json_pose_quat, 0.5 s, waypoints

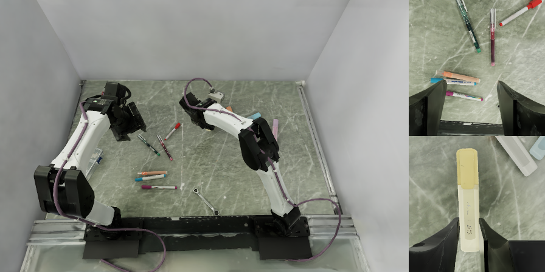R 437 -57 68, 59 -37 -72, -47 -88 6, 23. L 316 234 180, 41 -9 -91, 40 -88 26, 62. Camera -179 18 968, 52 -4 -85, -3 -100 3
{"right": {"position": [0.437, -0.057, 0.068], "rotation": [0.120, 0.901, -0.215, 0.358], "gripper": 0.023}, "left": {"position": [0.316, 0.234, 0.180], "rotation": [0.091, 0.950, 0.230, 0.192], "gripper": 0.062}}

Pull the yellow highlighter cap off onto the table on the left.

{"right": {"position": [0.358, -0.029, 0.093], "rotation": [0.014, 0.924, -0.029, 0.381], "gripper": 0.000}, "left": {"position": [0.353, 0.165, 0.143], "rotation": [0.053, 0.960, 0.253, 0.109], "gripper": 0.055}}
